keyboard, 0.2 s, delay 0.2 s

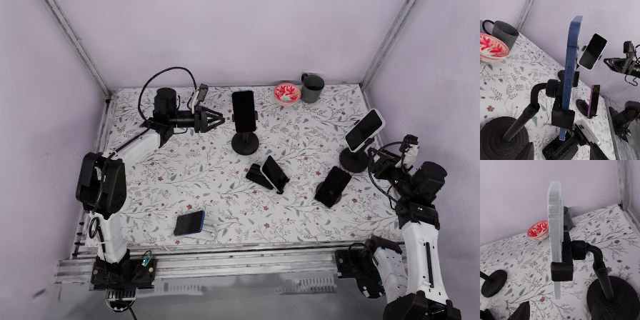R 433 751 419, -23 29 93, 92 39 10, 49. L -62 754 548, 97 17 15, 23 -57 -79, 47. Camera 971, 0 89 46, 100 -1 0

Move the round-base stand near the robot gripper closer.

R> f1 w1 x1
